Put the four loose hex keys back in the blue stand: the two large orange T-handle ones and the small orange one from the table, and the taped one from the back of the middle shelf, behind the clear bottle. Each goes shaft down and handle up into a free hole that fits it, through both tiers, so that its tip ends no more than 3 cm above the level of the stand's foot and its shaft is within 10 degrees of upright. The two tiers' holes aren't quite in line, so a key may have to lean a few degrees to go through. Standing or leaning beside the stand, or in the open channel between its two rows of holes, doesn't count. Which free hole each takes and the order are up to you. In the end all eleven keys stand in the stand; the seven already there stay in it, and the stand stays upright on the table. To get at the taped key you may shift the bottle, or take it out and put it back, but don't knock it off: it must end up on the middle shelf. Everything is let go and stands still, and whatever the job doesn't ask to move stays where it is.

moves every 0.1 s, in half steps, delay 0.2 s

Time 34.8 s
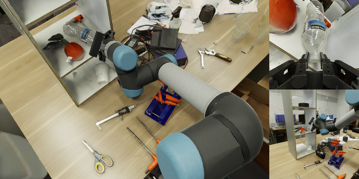C562 R461671405459556572537439570023

R586372424
R591370420
R571402437
R550434458
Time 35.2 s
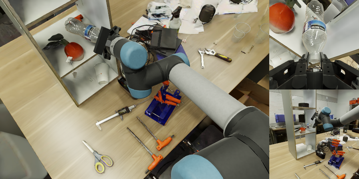C562 R469657398459556572537439570023

R529464477
R515482489
R507492496
hold
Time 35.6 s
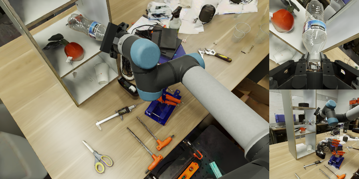C562 R476648391459556572537439570023

hold
R499504502
R499504502
R497504503
